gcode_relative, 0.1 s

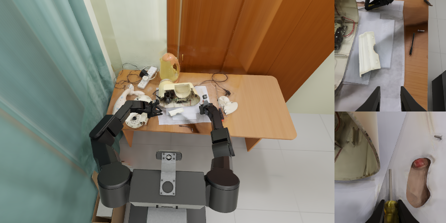R 675 -233 15, 67 22 -70, 32 -95 0, 14. L 540 72 127, 15 -80 -58, -98 -18 0, 22. Camera -139 -5 1194, 54 3 -84, 4 -100 0

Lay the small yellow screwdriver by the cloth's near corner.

T1 G91 G1 X-0.4 Y-2.2 Z6.0 A0.0 B0.0 C0.0 S9.0
T2 G91 G1 X0.0 Y0.0 Z0.0 A0.0 B0.0 C0.0 S21.8
